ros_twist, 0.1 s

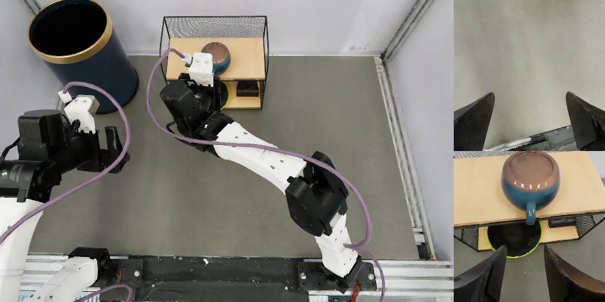R 453 40 221, 95 -13 -27, -13 -99 1, 45. L 254 260 240, 65 -25 -72, -18 -97 17, 88. Camera -33 -31 906, 40 2 -91, 1 -100 -1

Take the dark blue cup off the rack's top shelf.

right_twist: {linear: {x: 0.000, y: 0.000, z: 0.000}, angular: {x: 0.02, y: 0.00, z: 0.02}}
right_gripper: {position: 0.046}
left_twist: {linear: {x: 0.000, y: 0.000, z: 0.000}, angular: {x: 0.00, y: 0.00, z: 0.00}}
left_gripper: {position: 0.088}
